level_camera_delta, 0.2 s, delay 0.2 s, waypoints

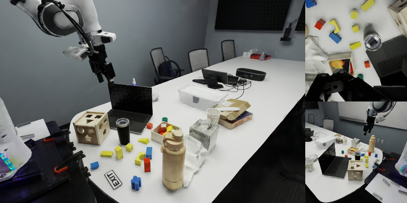R -204 238 675, 13 99 11, -71 1 71, 83. Camera 629, -1 44 90, 100 2 0

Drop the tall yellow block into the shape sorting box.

R513576478496502503492
